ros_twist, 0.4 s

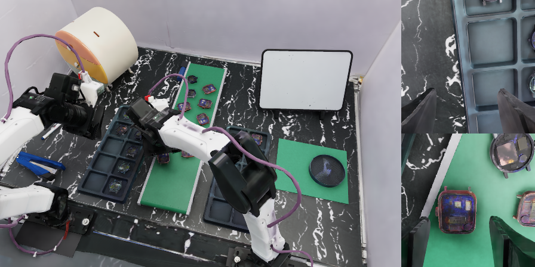R 250 62 74, 44 18 -88, 41 -91 2, 53. L 238 283 118, 52 -5 -85, -10 -99 -1, 53. Camera -192 -159 888, 54 13 -83, 23 -97 0

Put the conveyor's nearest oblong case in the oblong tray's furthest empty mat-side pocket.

right_twist: {linear: {x: -0.006, y: 0.002, z: -0.046}, angular: {x: 0.00, y: 0.00, z: 0.00}}
right_gripper: {position: 0.054}
left_twist: {linear: {x: 0.000, y: 0.000, z: 0.000}, angular: {x: 0.00, y: 0.00, z: 0.00}}
left_gripper: {position: 0.054}
